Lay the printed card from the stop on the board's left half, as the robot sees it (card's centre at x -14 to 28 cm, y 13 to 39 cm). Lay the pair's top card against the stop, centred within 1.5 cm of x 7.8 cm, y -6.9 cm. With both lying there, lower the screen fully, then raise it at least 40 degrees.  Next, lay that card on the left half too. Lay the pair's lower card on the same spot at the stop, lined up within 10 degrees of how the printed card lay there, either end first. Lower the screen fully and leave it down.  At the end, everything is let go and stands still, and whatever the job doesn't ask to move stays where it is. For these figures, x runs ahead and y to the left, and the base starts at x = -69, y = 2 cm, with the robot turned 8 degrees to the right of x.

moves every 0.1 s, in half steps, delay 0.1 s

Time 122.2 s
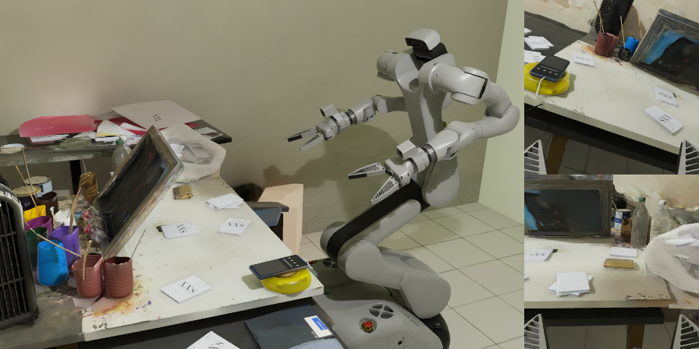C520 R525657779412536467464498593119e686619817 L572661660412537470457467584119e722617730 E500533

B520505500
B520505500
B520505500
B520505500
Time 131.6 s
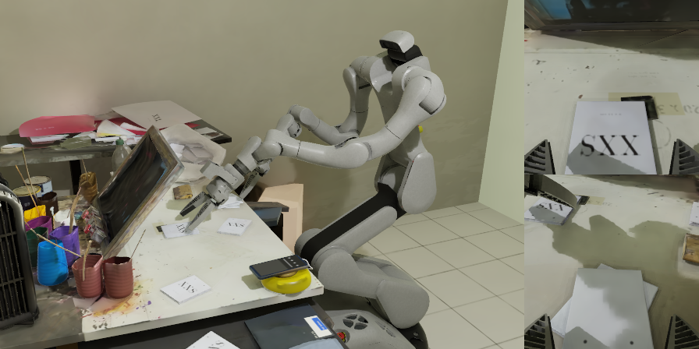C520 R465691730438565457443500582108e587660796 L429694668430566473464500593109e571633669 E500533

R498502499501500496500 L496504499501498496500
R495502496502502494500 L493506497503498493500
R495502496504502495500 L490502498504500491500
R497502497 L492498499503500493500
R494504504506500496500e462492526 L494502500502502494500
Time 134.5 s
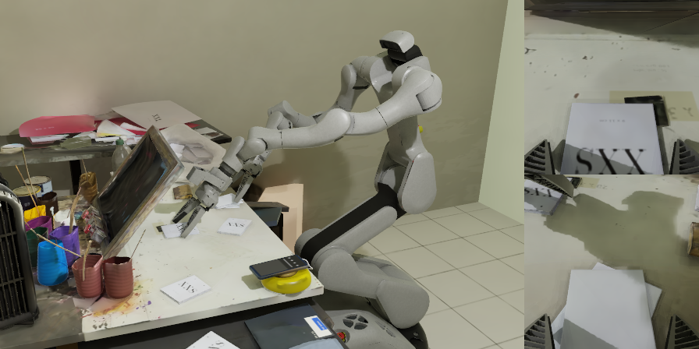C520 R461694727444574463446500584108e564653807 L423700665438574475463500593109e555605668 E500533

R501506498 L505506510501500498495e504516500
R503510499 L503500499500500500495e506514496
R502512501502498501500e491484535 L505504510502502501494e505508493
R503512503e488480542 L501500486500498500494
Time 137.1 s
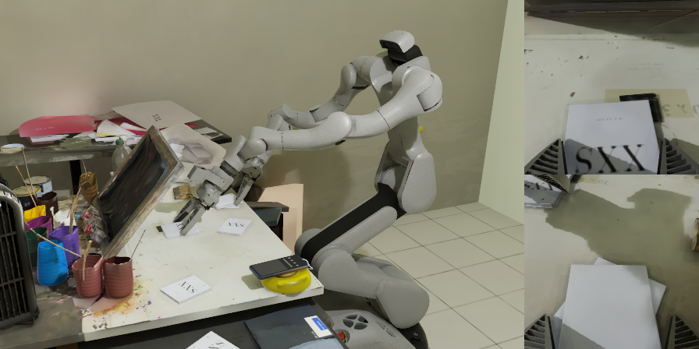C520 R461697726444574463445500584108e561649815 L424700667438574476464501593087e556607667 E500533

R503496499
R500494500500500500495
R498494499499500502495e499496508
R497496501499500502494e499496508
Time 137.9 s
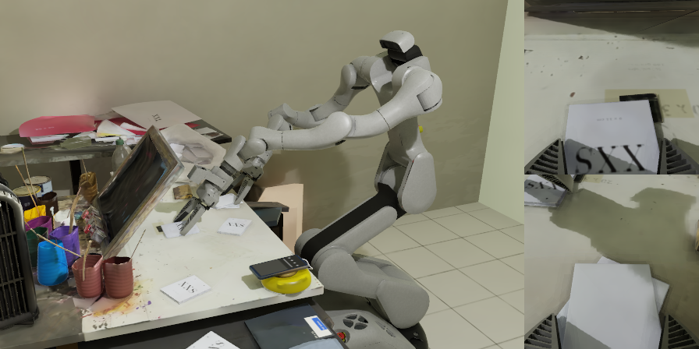C520 R462697726445574463444500583095e561648816 L424700667438574476464501593086e556607667 E500533

R497498503499502502494
R497498501499502502494
R497500501500500500494
R497500501500500500494
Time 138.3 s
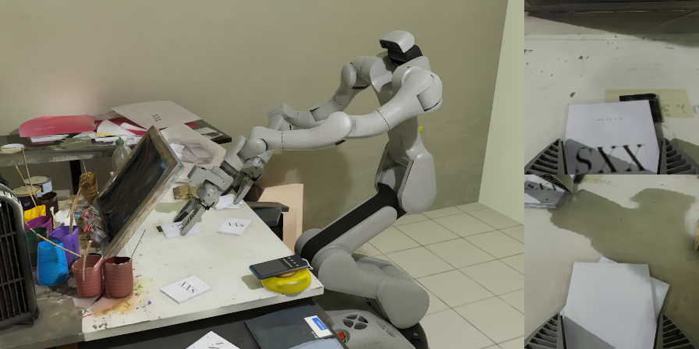C520 R462697726444574463445500583086e561648816 L424700667438574476464501593086e556607666 E500533

R497500501500500500494
R499500502500500500495
R499500502500500500495
R502476501498500506507 L500476500498500506500
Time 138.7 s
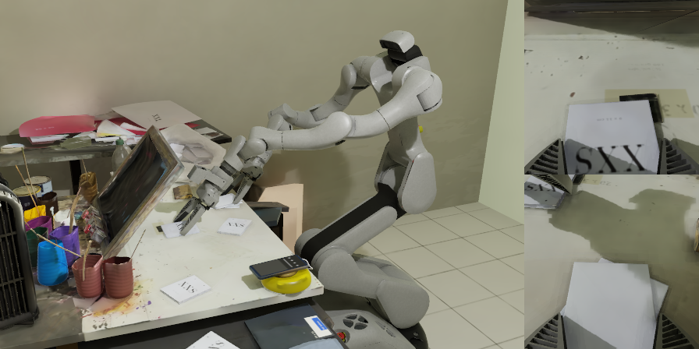C520 R461697726444574463445501583085e561648816 L424700667438574476464501593086e557609666 E500533

R502452501494500510500 L502452501496500511500
R504444500493500512500 L507450503498500512500
R508446501493500512500 L509454504498500512500
R506470500495500507500 L506476502500500506500
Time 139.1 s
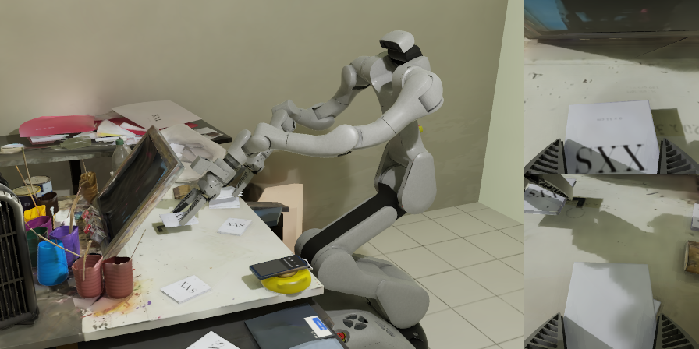C520 R461687726439568460445500583086e563648819 L424689666432568473464501593086e562617662 E500533

R506496500 L505500504
L503506503
L503506503
L503504503
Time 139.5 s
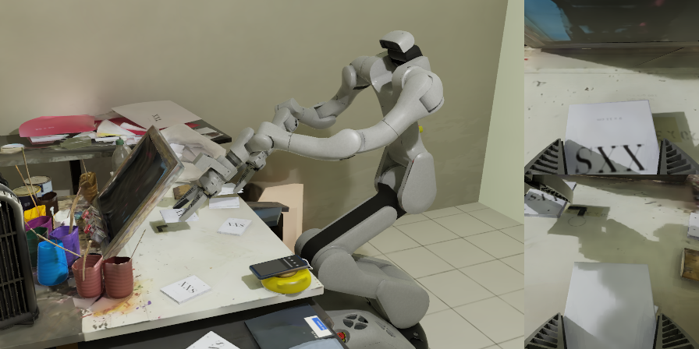C520 R462685727438567459445500583086e565647821 L424687666431567473464501593086e563620661 E500533

L503504503
hold
hold
hold
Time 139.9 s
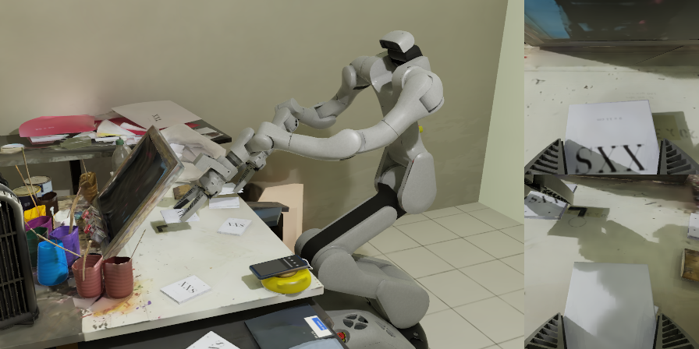C520 R462685726438567459445500583086e564647820 L424687667431567473464500593086e564621660 E500533

R474500484500502500500 L516504476
R448502467500506500500 L531506452500498500500
R435498458500508500500 L542510437
R457494473 L528510461
R461494468499504502500 L527510459499498497500
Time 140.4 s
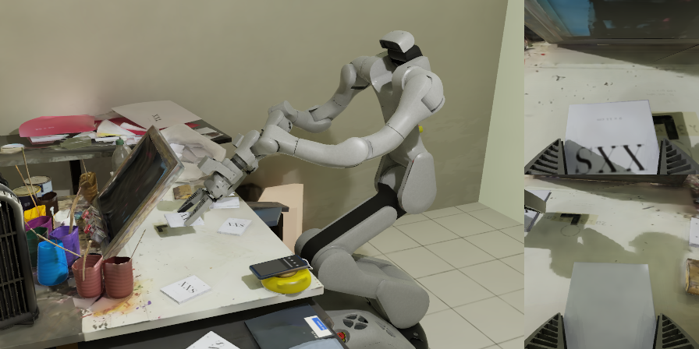C520 R453685721436567461448500586085e559649812 L430688659431567473463500593086e570626655 E500533

R455504457500506500500 L535506449e533532487
R446500447498506499500 L542506437501496498500e540540486
R463494464 L529512469
R469494458500504500500e482504441 L526510465
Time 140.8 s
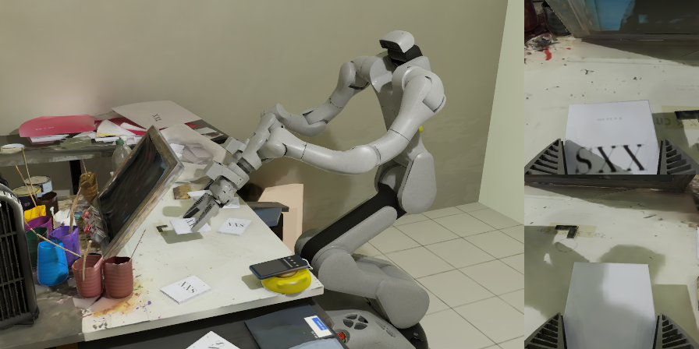C520 R445686714435567464451500587085e553650802 L436688649432568472461499592086e576631651 E500533

R466502444500506500500e481504422 L532506446
R466504429499504497500 L540508436501498498500
R479500455 L527508463e522518498
R482496452500502500500 L526506465e521520502
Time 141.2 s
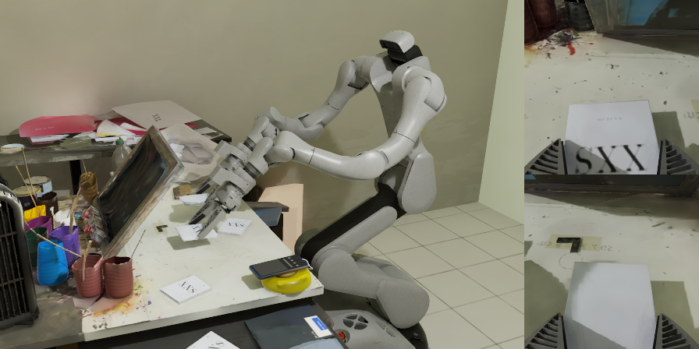C520 R438687705434567466454501589085e549649789 L442689639433568471460500592086e582634647 E500533

R481504439502504501500 L533510459501498498500
R479502423501504498500e489488412 L541510439
R485496449e497492437 L526506461
R501500442 L525506464
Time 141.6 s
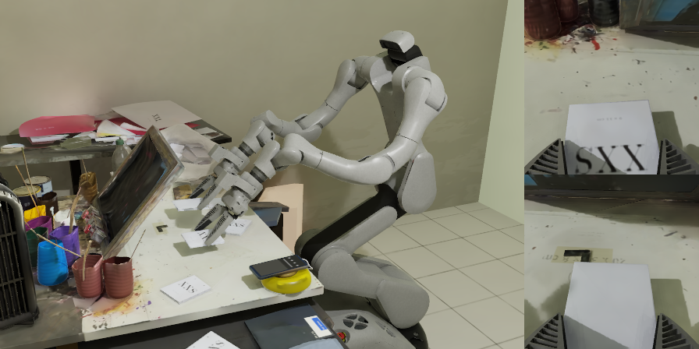C520 R434688694433567468457500590085e546647777 L448690630434569470459500591086e587637644 E500533

R498504435501502498500 L531508454501498498500
R497504419 L538510440
R497498447 L524508466
R497498447501502498500e507482438 L511518478502500494500
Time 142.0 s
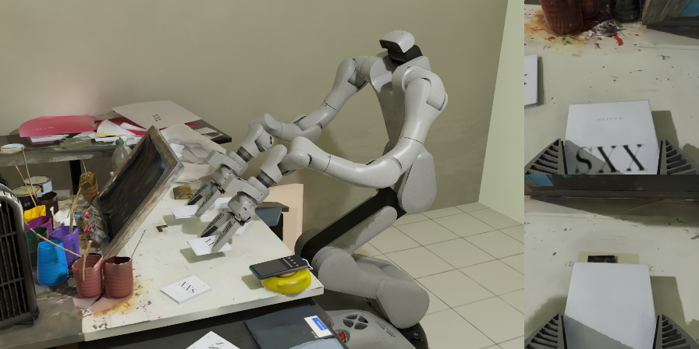C520 R434689683434568469458500591085e545644766 L454691621435570470458500591086e592638640 E500533

R498506435e507472421 L500532483506500491500
R508508413500500494500 L498534478504498491500
R495522431502500490500 L495526485502500494500
R485536445504500489500 L492520493501500496500
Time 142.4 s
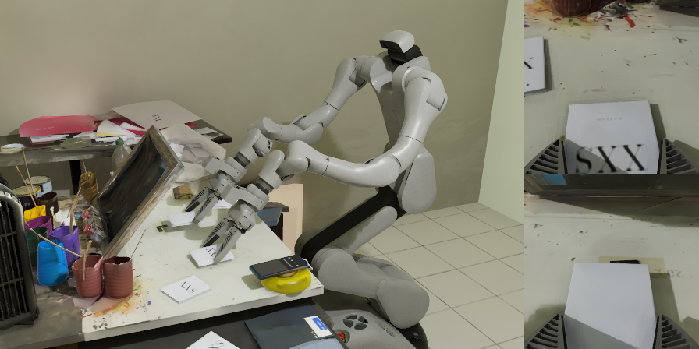C520 R433692671435571471460500592085e546639754 L456698618439574472458499591086e591636639 E500533

R486530471503500493500 L495508491498498499516
R500500500500500500500 L500500500500500500516 B500500500
R500500500500500500500 L500500500500500500509
R504512495
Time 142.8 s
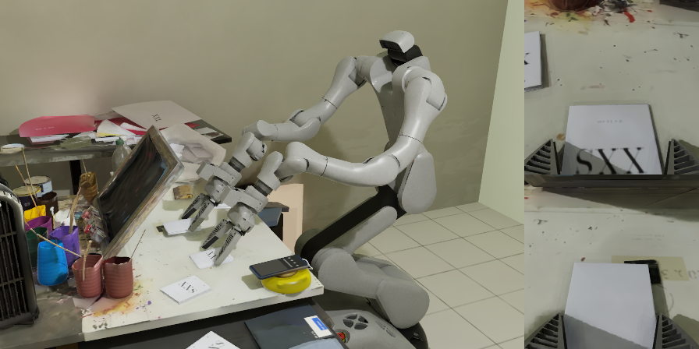C520 R431696667438573472460501592085e543633748 L455699617439575472458499591100e590635638 E500533

R502504494 L500506500
R500496494
R501498496
R501498496
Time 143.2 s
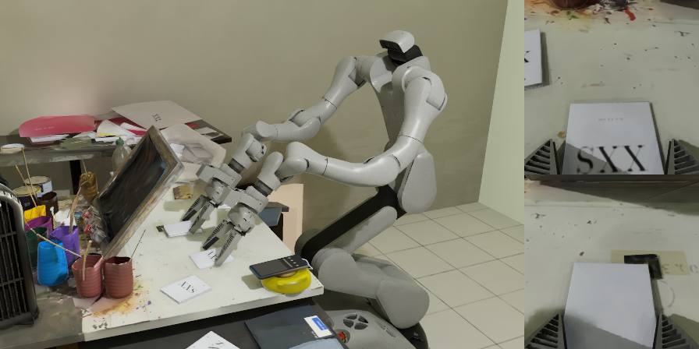C520 R431697667439574473460501592085e543633748 L456700618440575473458499591101e591635638 E500533

R501500496
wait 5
R497502497500498500500 L503470503495502507500
R493504497503496499500 L504440506488506515500
R491502501 L507450505489506511500
R492498503502500501517 L510458513484512507500
R497500501502500501517 L511448521477522504500
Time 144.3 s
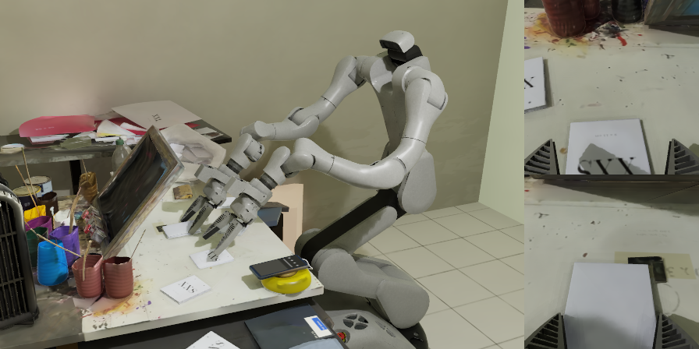C520 R430697666440575472459501591088e541631747 L455690619433568470462502592101e595637637 E500533

R499500502500500500510 L511450526473528502495
L513458522474528501495
R500474506497500507500 L513462522472526500494
R503452510494498515500 L512460520472526500500e517458451
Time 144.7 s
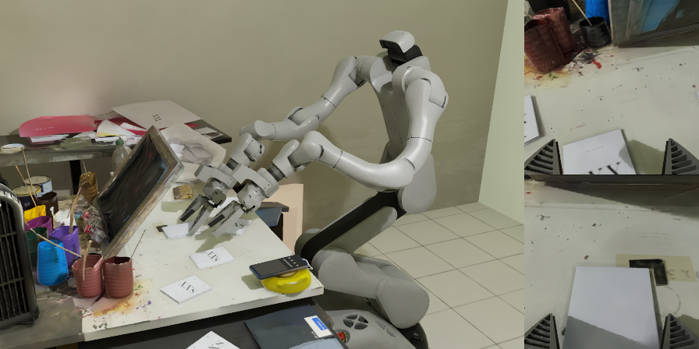C520 R430695665438573471458500591100e542632748 L457681626426562473480518596095e600635631 E500533

R508446529494496515500 L508456523472526500500e513450449
R510450547495496513500e530554550 L504448517471524502500
R511460560496494511500e528550556 L502450518473522502495
R518474565497490507500 L501452513474520501495
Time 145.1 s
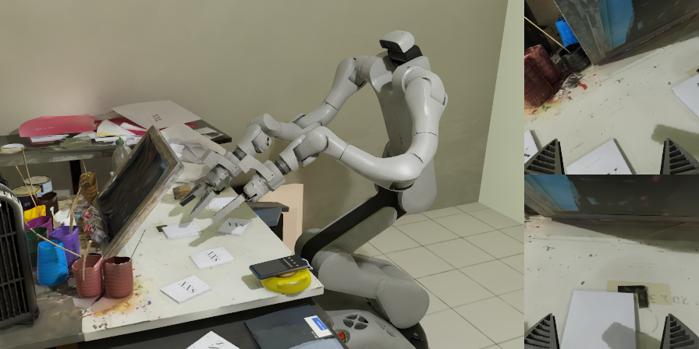C520 R430682670432565466456500590100e545640756 L458673632421557475497537593091e602627623 E500533

R512488558499494504500 L502464507481514499500
R510484557499494504505 L498462506479514498500e491450473
R511476560498492506505 L496458511475518499500e486440471
R507482554500494506500 L495454502480514501500
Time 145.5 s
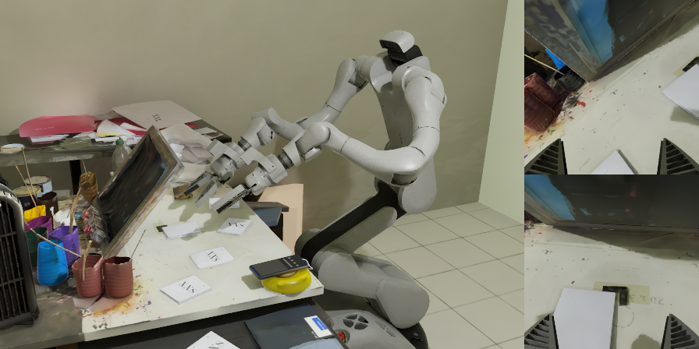C520 R433676681431560460451500587102e548646768 L459668636419554477509551586086e601619619 E500533

R509484555499494504500 L489450500480512501495
R508476563499492504500 L490452505475514497495
R504480555500494504500 L490456503479512498500
R506480556499494502500 L486450499477512498495e473438487
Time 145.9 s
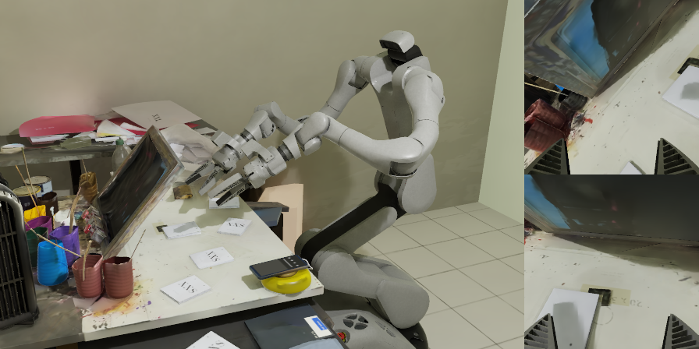C520 R434671691431557456447500585103e548649780 L457660638418552478519562576081e597609615 E500533

R506474562499494502500e491494574 L483448500474512494495e465424491
R503480553e491490567 L483440495480510496500
R495472562501498503500 L478436496478510496500
R494460575499496504500 L472432494471514491500
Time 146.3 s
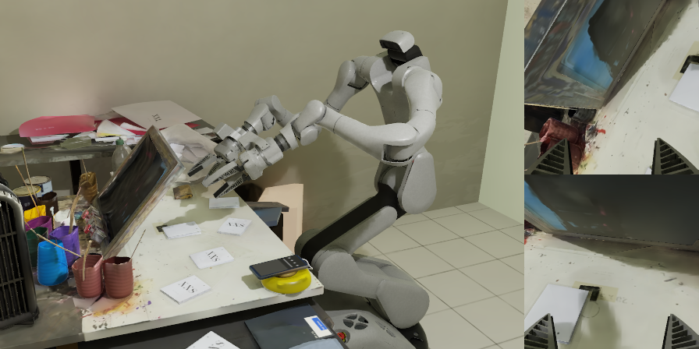C520 R435665701432556453443500582103e547648792 L455653639418552477528572564076e591597614 E500533

R498462583 L461416489468514489495
R503468581502496501500 L455404482467512491495
R500466577e492462585 L453400484468512489494
R499466579503496499500e490454591 L452400485468514488500e461360540
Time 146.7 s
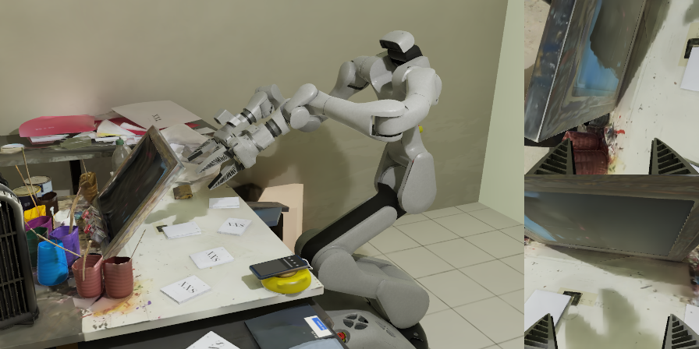C520 R434656716432554450441501581103e546644805 L450644637422556474543579543070e583578617 E500533

R487456587 L448392490469516490494e470362550
R494460581502496501500 L445384493469516490500
R501484548e504468549 L462418498482510497500
R503504519e501484524 L480452507494504504500
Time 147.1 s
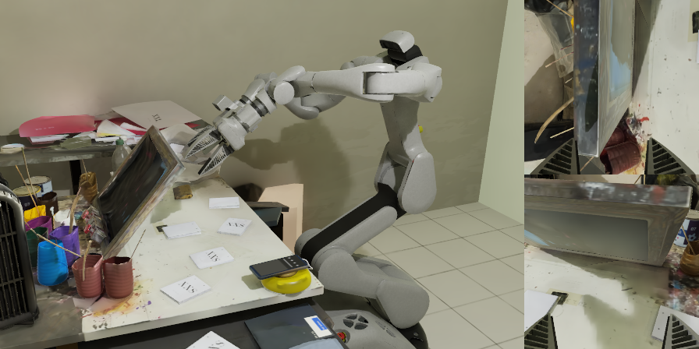C520 R432647731433554448439500579103e545636819 L442629634425559469555581522062e577556626 E500533

R502504505 L496492505
R502504501 L499498504
hold
hold
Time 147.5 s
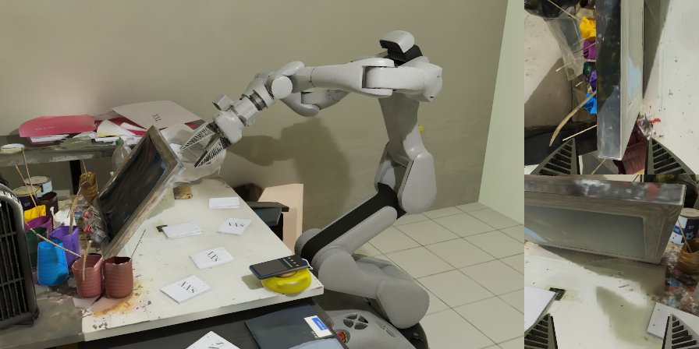C520 R433648732434554449439500579103e545634822 L440626635424558469554582521062e576553627 E500533

hold
L480516492
L457534483
L448550480500500500495
L448552484500500500495
L491554501500500500494
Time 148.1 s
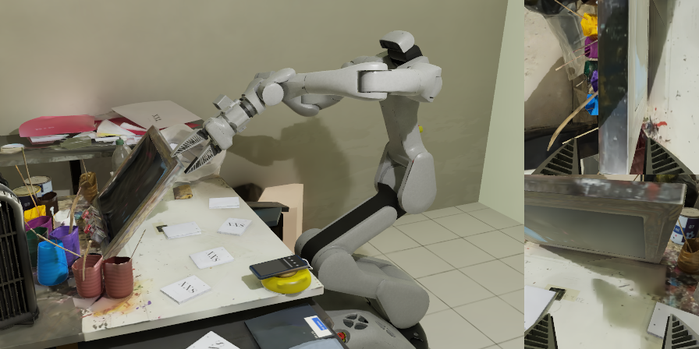C520 R433648732434554449439500579103e545634822 L432631631424557469553582521058e572557629 E500533

L534554518499502502494
L545550516499500502500
L551560513500498500500
L554568515500498500500
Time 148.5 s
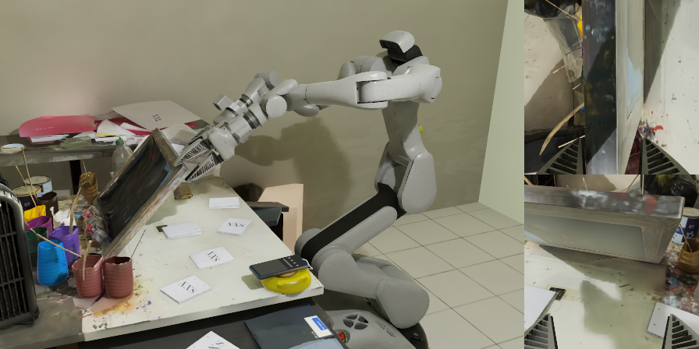C520 R433648732434554449439500579103e545634822 L435638633421553469550585519051e572563627 E500533

L552568514500500500500
L551574513500500500500
L551578513
L549576513501498498500
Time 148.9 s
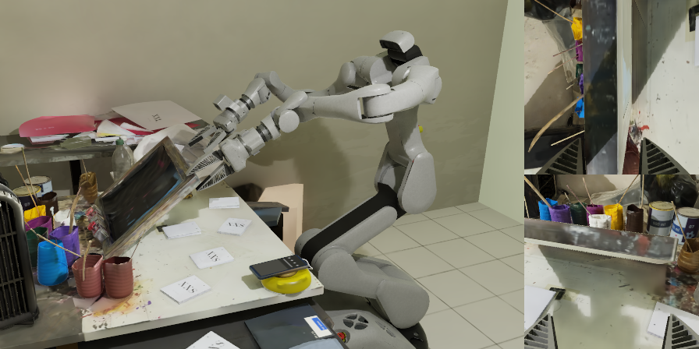C520 R433648732434554449439500579103e545634822 L443648637419550468547587517051e574572623 E500533

L545576511500498500500
L547582512500498500500
L543578510500498500500
L537576510500500500500e504546500
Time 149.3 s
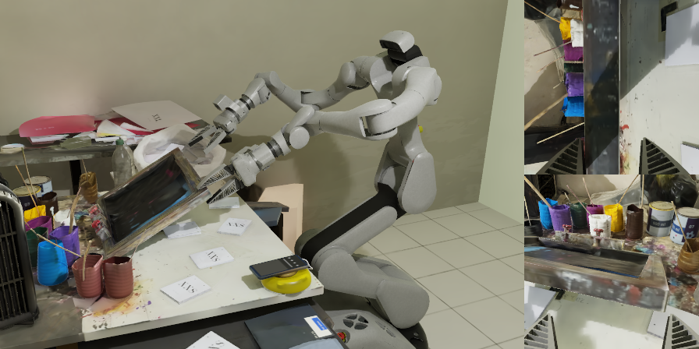C520 R433648732434554449439500579103e545634822 L450660639418548467544588517051e576583622 E500533

L535578509497500501500e503548503
L535574509
L532580511500500500500
L531582510499500502500
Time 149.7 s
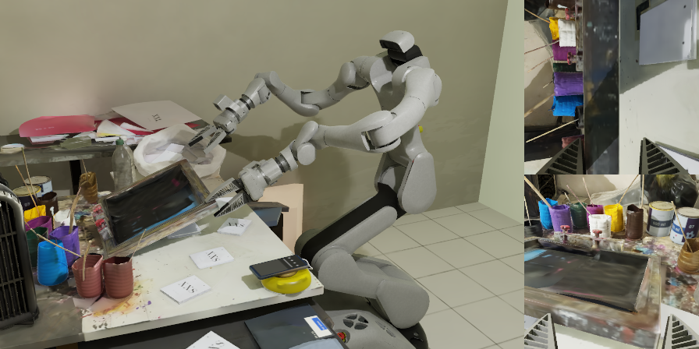C520 R433648732434554449439500579103e545634822 L456671641417544467542590515051e577592622 E500533

L527578508499500502500
L522566509500500500495
L519556507500500500495
L515548506
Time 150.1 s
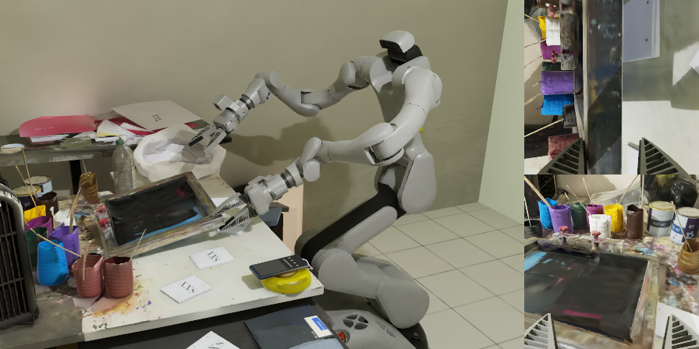C520 R433648732434554449439500579103e545634822 L459683642416542466539591514047e578602624 E500533

L512542507500500500500e496516511
L509530506e492506510
L507526505
L503518503502500501500
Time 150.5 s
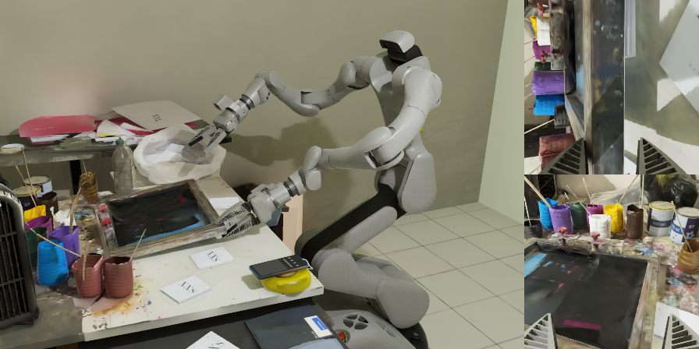C520 R433648732434554449439500579103e545634822 L461689643415541466539591514046e578605625 E500533

L506520502
L507522503
L506518502
L506518502500500500500
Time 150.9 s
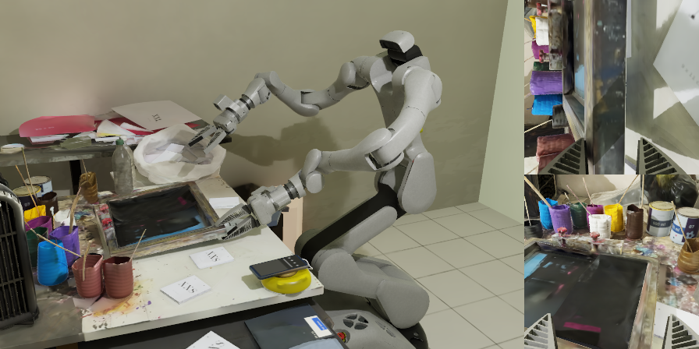C520 R433648732434554449439500579103e545634822 L461691643415541466538591514046e578607626 E500533

L506518502
L506516502e491496507
L504510501e489492506
hold
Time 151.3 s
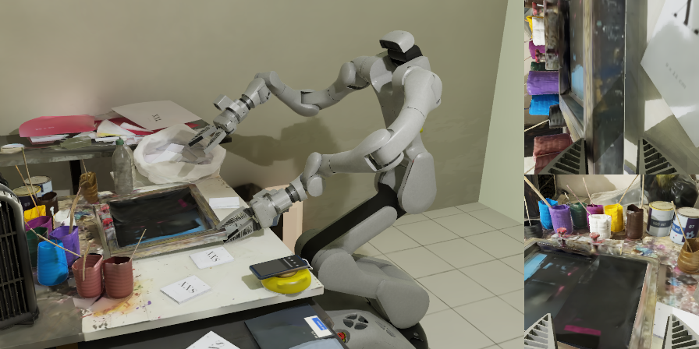C520 R433648732434554449439500579103e545634822 L462694643415540466538592514046e578607627 E500533

L499502502500500500495
L502506501500500500495
L504506501500500500494
L504506501501500498494
